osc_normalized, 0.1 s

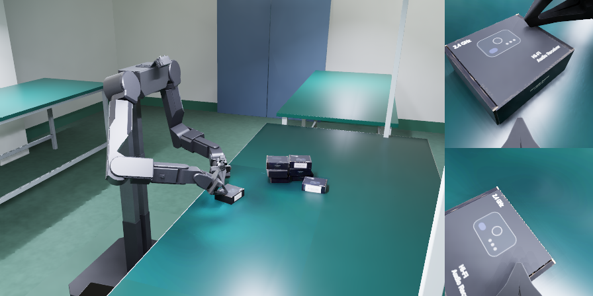R 445 -129 50, 60 52 -61, 66 -75 1, 0. L 393 -17 27, 47 -74 -48, -84 -55 3, 0. Camera 998 -1660 851, -33 88 -34, 94 35 0

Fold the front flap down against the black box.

[-0.029, -0.031, -0.027, -0.008, 0.014, -0.012, 1.00, 0.035, 0.017, 0.014, 0.015, -0.002, 0.002, 0.99]
